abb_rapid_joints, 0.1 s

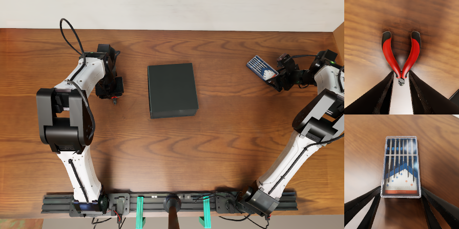R joints -33 148 122 -53 -37 -70, 506 -452 16, 44 42 -79, 68 -73 -1, 71. L joints -3 126 93 -57 1 -11, 414 239 15, -1 1 -100, 13 -99 -1, 28. Camera 64 27 790, 33 -4 -94, -2 -100 3
T_ROB_R: MoveAbsJ [-32.6,148.1,122.3,-52.6,-36.8,-69.6], vmax, fine, tool0;
T_ROB_R: g_MoveTo 70.6;
T_ROB_L: MoveAbsJ [-2.6,126.5,92.8,-57.4,0.5,-10.9], vmax, fine, tool0;
T_ROB_L: g_MoveTo 28.0;

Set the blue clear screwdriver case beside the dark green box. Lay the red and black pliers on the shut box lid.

T_ROB_R: MoveAbsJ [-32.7,147.2,125.7,-57.0,-36.8,-69.6], vmax, fine, tool0;
T_ROB_R: g_MoveTo 29.2;
T_ROB_L: MoveAbsJ [-2.6,125.0,96.6,-62.6,0.5,-10.8], vmax, fine, tool0;
T_ROB_L: g_MoveTo 0.0;
